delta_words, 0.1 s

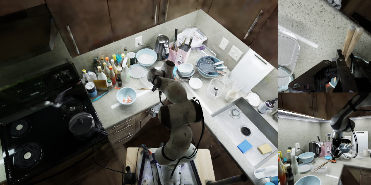R 119 1259 814, -26 96 -1, -42 -12 -90, 11. Camera 1456, 0 85 53, 100 0 0

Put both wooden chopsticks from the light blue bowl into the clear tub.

R right 49 up 4 near 14 cw 11 tipright 1 close 11
